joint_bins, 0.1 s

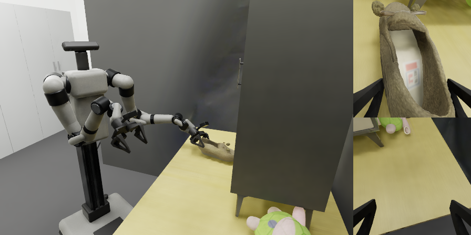R joints 4 -11 -23 -138 -1 86 16, 555 -40 275, 81 14 -57, 16 -99 -2, 89. L joints 18 20 41 -104 24 35 -35, 498 482 69, 90 -3 -44, 9 -96 27, 77. Torso joints 624. Base. Camera 1223 -471 678, -67 65 -34, 70 72 0

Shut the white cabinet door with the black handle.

125 131 129 130 131 122 121 253 132 127 130 122 129 133 128 104 128 128 128 128
